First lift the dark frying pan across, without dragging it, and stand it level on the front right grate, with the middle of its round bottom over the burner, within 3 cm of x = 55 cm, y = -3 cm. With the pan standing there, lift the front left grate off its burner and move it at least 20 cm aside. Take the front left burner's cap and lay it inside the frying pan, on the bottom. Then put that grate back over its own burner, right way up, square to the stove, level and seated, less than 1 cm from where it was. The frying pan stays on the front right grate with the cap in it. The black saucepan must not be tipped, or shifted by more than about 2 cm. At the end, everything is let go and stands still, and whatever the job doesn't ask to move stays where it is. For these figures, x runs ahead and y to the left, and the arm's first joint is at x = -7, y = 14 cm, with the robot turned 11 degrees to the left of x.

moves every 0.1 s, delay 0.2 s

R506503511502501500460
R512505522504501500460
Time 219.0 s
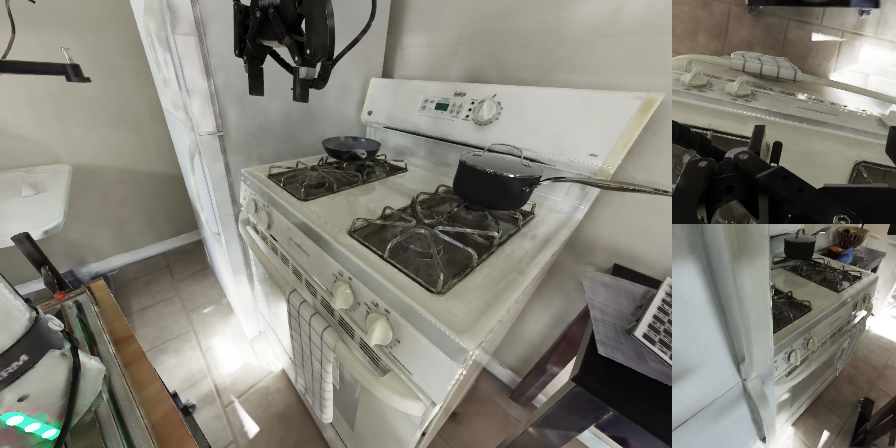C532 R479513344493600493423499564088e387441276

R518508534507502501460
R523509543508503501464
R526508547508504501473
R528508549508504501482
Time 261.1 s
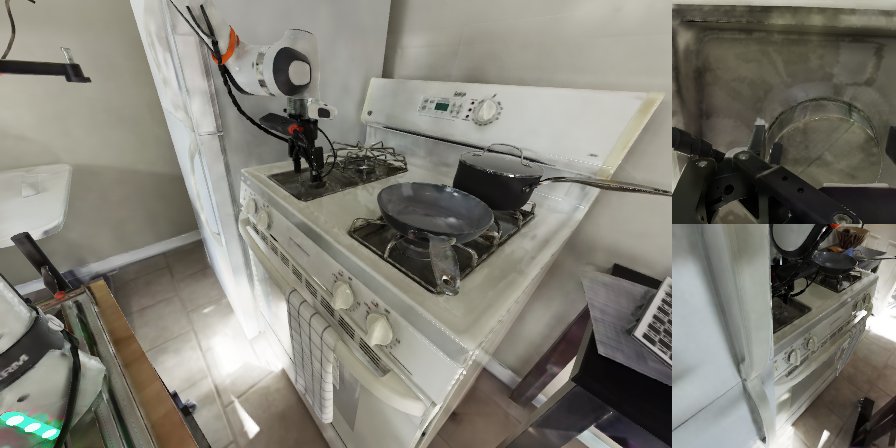C532 R479573426500600500438500579088e423456333

R502504503
R502504503
R502504503
R502503503
R502502503
R502501503
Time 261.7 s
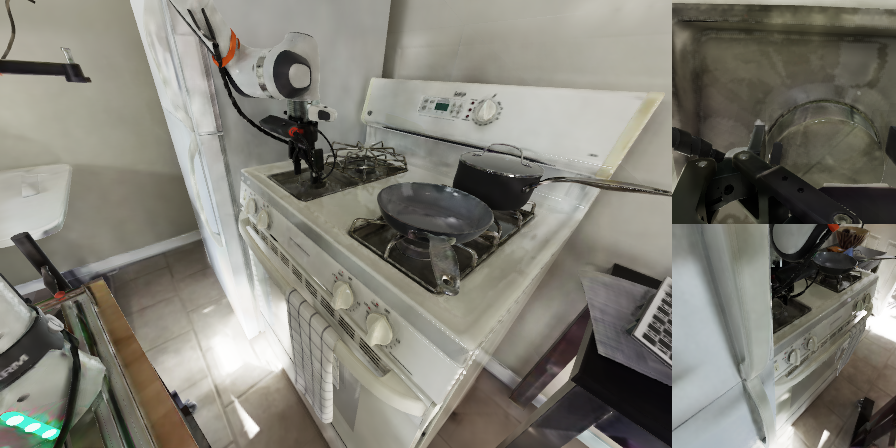C532 R479574426500600500438500579088e423456334

R502500503500500500460
R501499502500500500460
R501499501500500500460
R500499500500500500460
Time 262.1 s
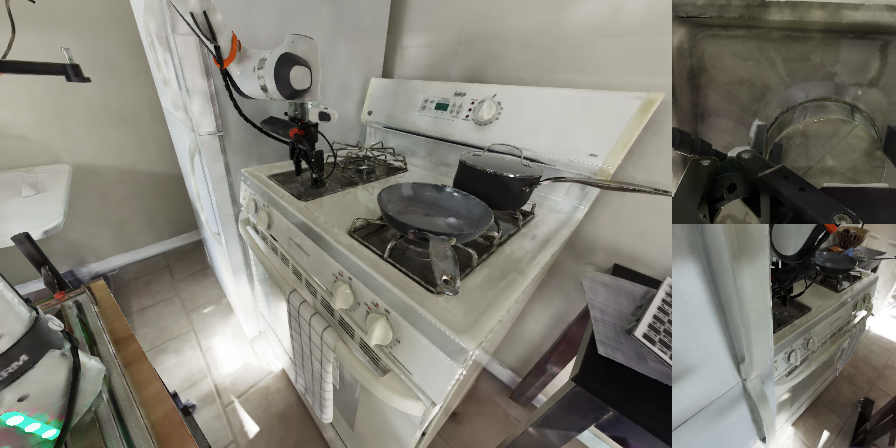C532 R479575427500600500438500579083e423457334

R500499499500500500460
R500499499500500500460
hold
hold
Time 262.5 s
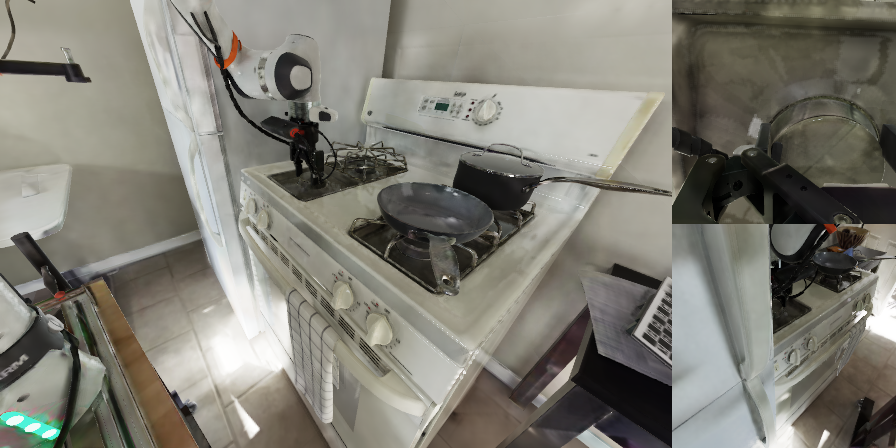C532 R480575427500600500438500579081e424457335

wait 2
R500487498
R500475498
R509460487
R516447474
R526443459
R532443449
R530453448
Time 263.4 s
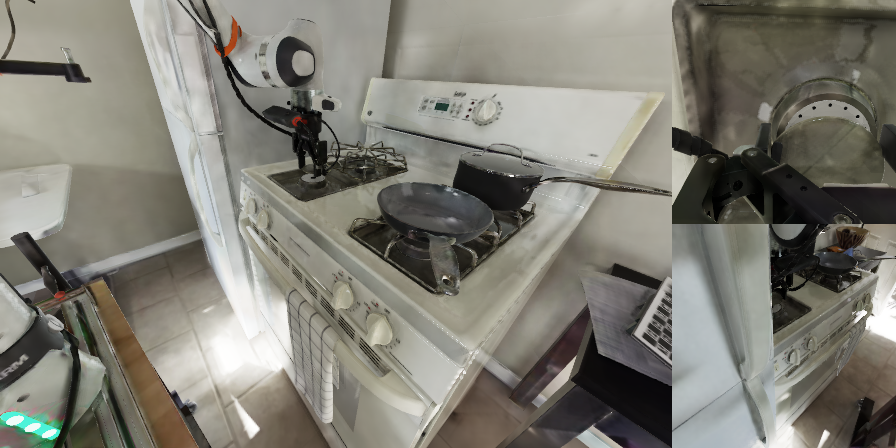C532 R483566426501600501439500579081e423455332

R525464451
R520472455
R509484467
R509487467
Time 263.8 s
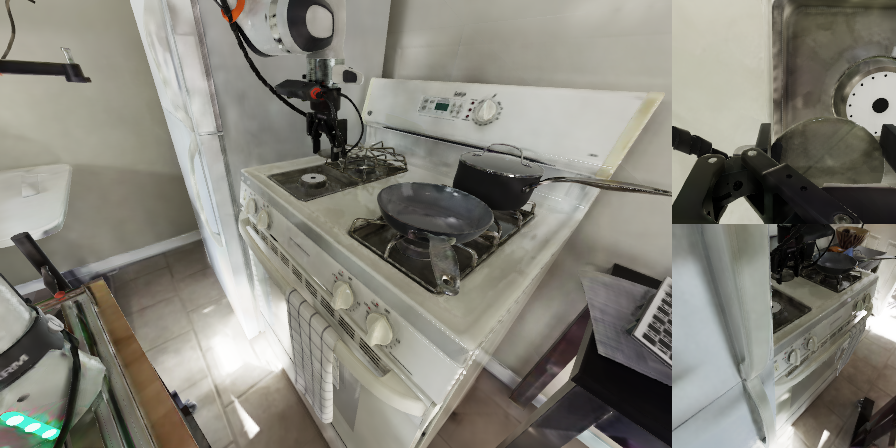C532 R494553415501600501440500580081e422450324

R512488464
R517487458
R512489465
R513490463
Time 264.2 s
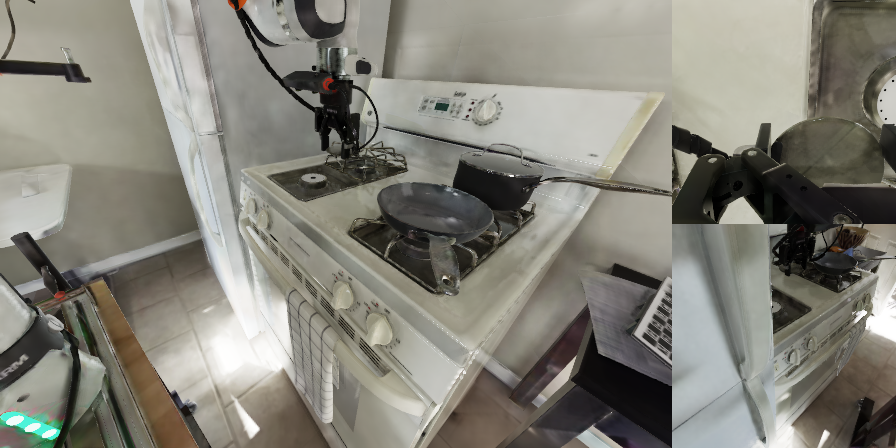C532 R501548406501600500440500580081e422448320

R514491462
R517492458
R511493466
R512494465
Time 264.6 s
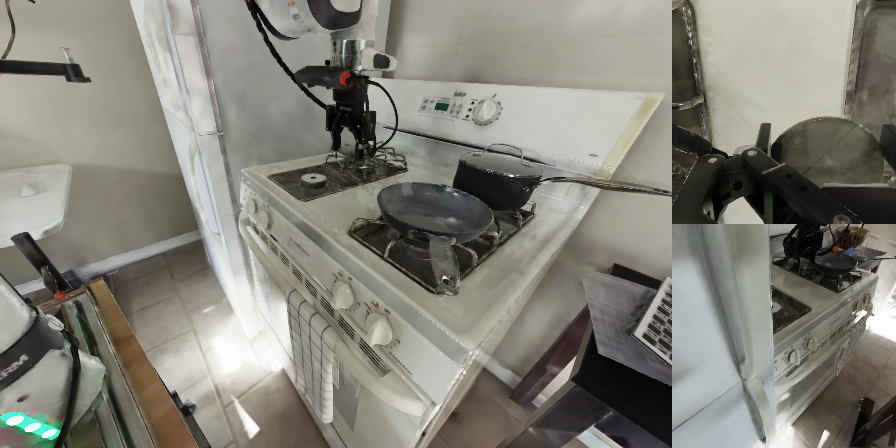C532 R509546396501600500440501580081e423448317

R513495464
R517496459
R511497466
R513497465
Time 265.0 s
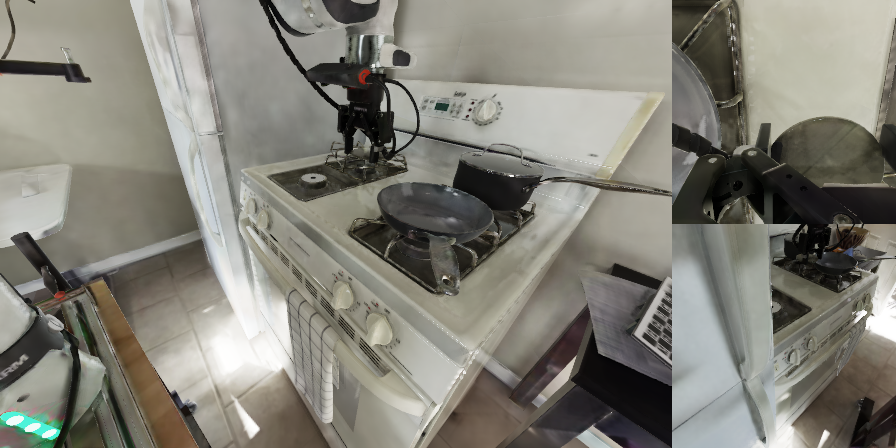C532 R515545389501600500440501580081e423447315

R514497464
R517497461
R511497469
R513497468
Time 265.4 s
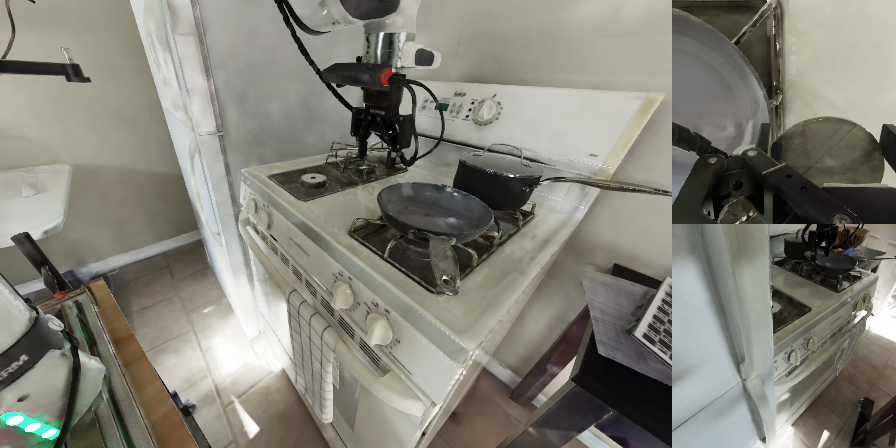C532 R523545378501600500440501580081e425447313

R516497467
R520497463
R515498471
R518501470
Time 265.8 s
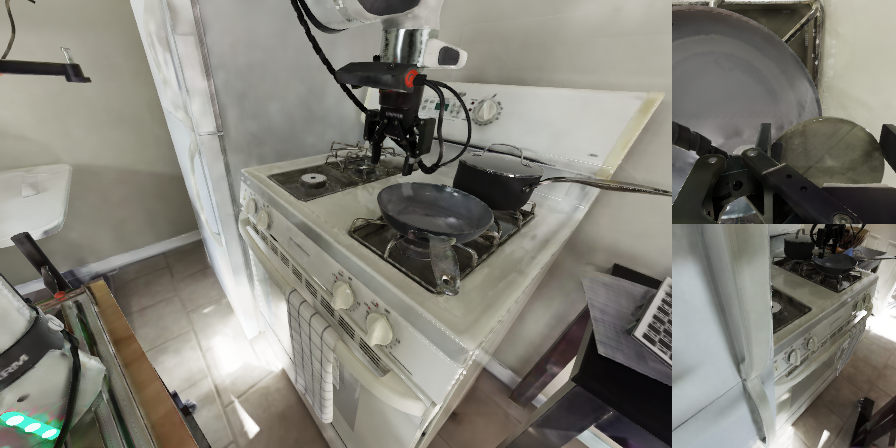C532 R529544369501600500440501580081e426447311

R521504471
R521506473
R522517473
R521525476
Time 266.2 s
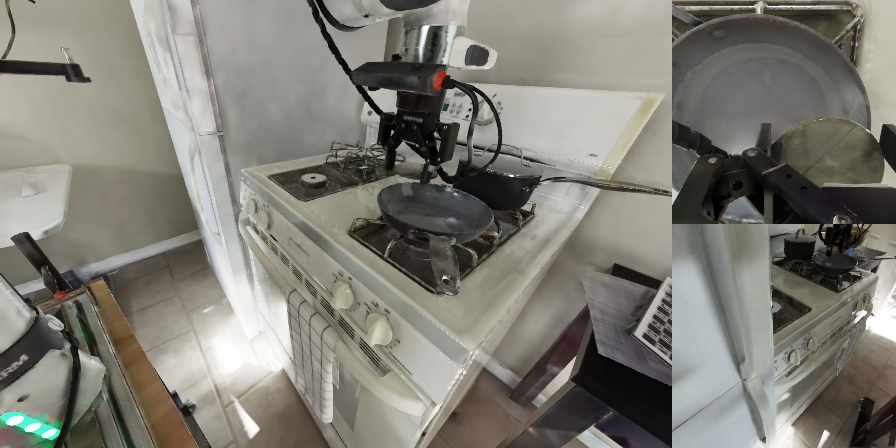C532 R534545361501600500440500580081e428447310

R516523484
R513526491
R510525495
R508524497
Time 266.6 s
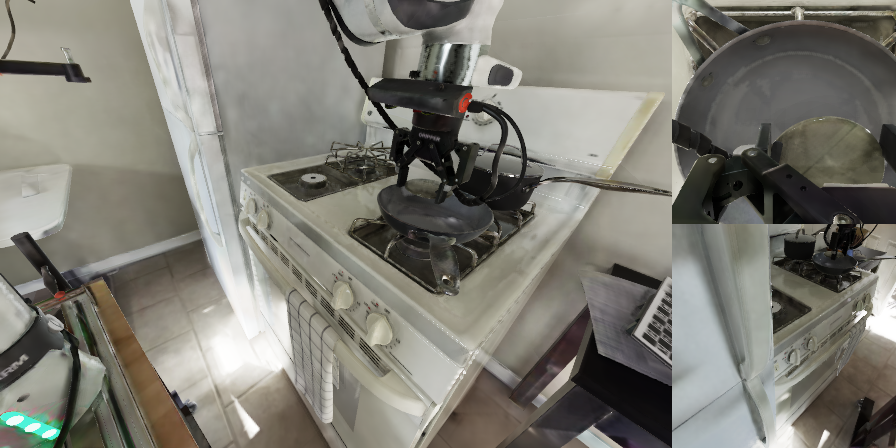C532 R539550352499600500440500580081e431449310

R507522496
R505515496
R504513496
R503511496
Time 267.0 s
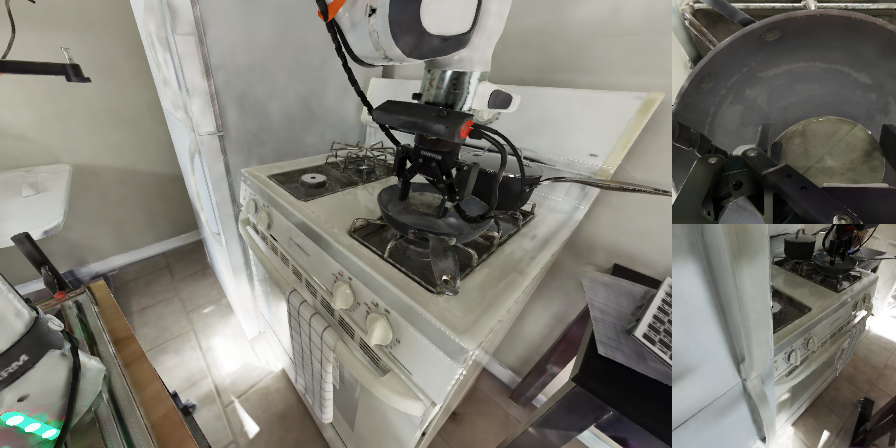C532 R541557352499600499440500580081e435451312

R502511496
R502511495
R501512495
R501512495
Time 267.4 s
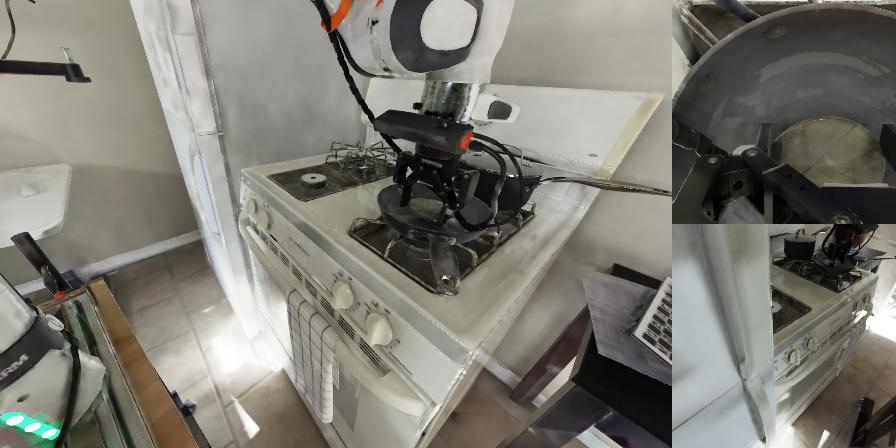C532 R542560351499600499440500580081e436452313

R501510496
R500507497
R500504497
R500503497
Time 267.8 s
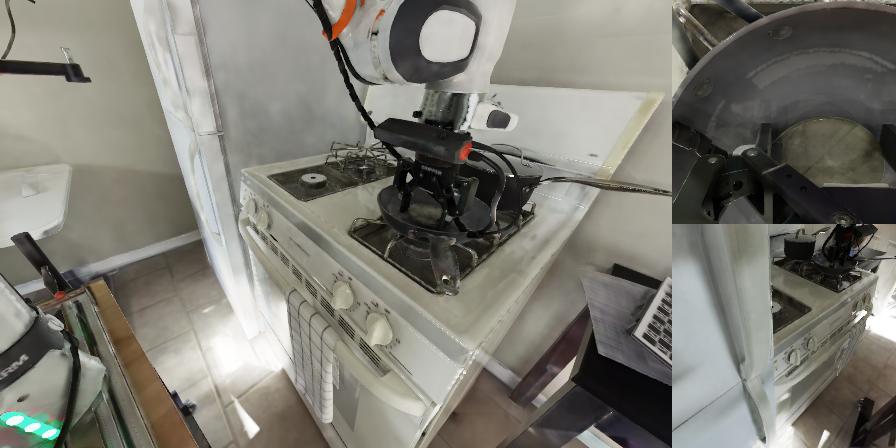C532 R542563351499600499440500580081e437453313

R500502497
R500502497
R499502497
R498501498
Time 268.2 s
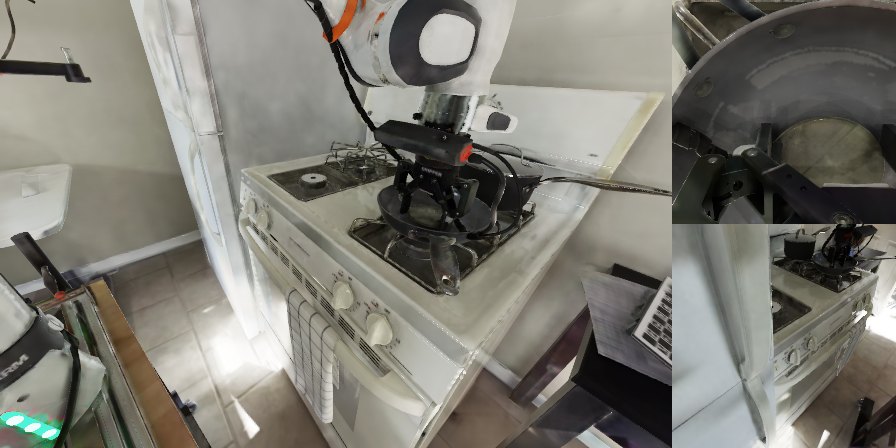C532 R542564351499600499439500579081e437453314

R498500500
R498498501
R498497501
R498497501
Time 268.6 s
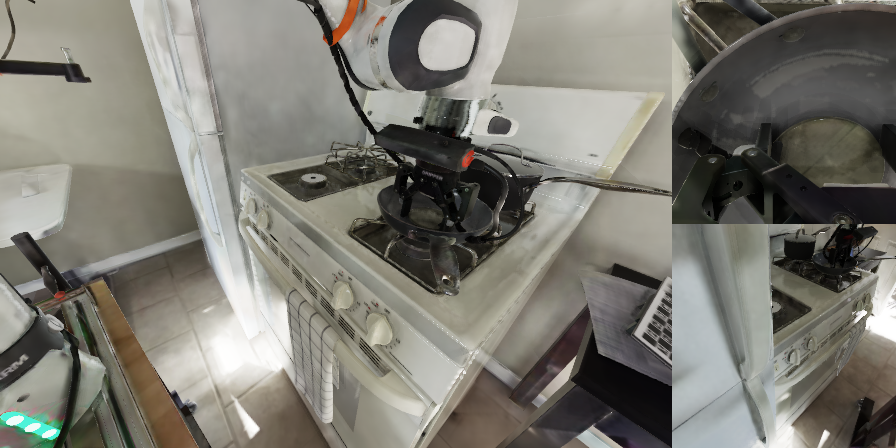C532 R543565350500600500438500579081e437453313

R498497501
R498498500
R498499499
hold
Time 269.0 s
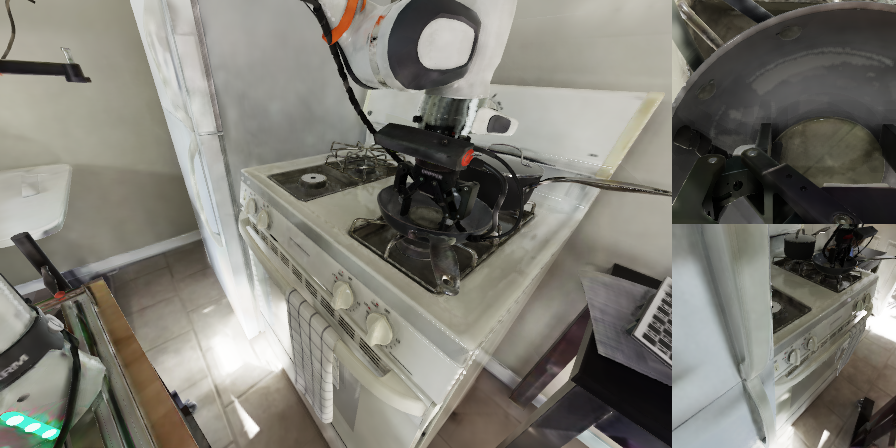C532 R542564350500600500438500579081e437453313

hold
hold
R500500500499500500514
R501500501499500500508
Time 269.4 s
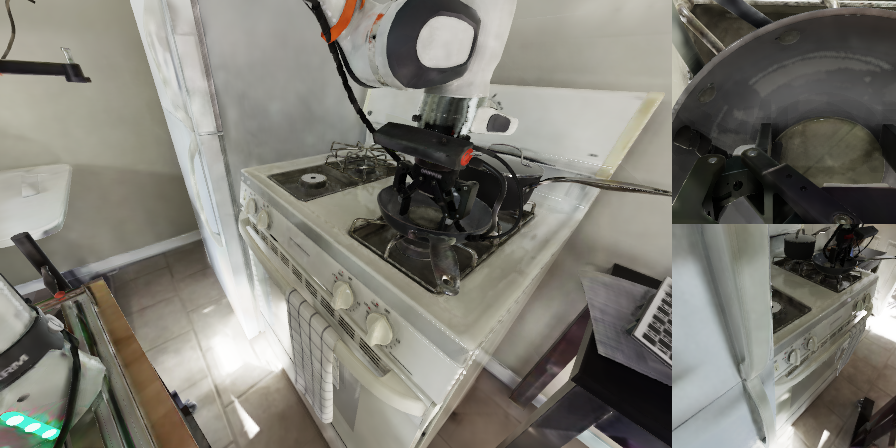C532 R542564350500600500438500579081e437453313

R501500500499500500508
hold
hold
hold
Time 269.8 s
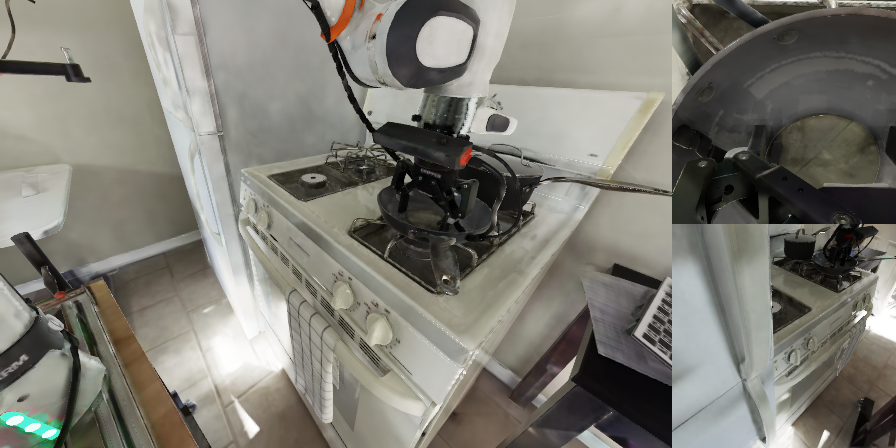C532 R542564350500600500438500579088e437453313

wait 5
R501489500
R501477500
R500457502
R498440503
